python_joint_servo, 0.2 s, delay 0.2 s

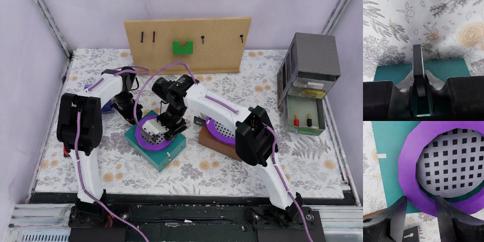R joints 49 129 118 -72 -25 -87, 273 74 106, -26 36 -90, 68 73 10, 40. L joints -11 118 85 -58 1 -54, 350 211 41, 0 -2 -100, 69 -72 1, 12. Camera -173 12 972, 50 2 -87, 1 -100 -2
right.servo_j([0.854, 2.255, 2.056, -1.261, -0.441, -1.525])
right.gripper.move(0.040)
left.servo_j([-0.185, 2.052, 1.486, -1.006, 0.020, -0.951])
left.gripper.move(0.012)

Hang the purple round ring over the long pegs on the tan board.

right.servo_j([0.873, 2.254, 2.048, -1.282, -0.480, -1.525])
left.servo_j([-0.180, 2.054, 1.487, -0.990, 0.005, -1.057])
left.gripper.move(0.000)
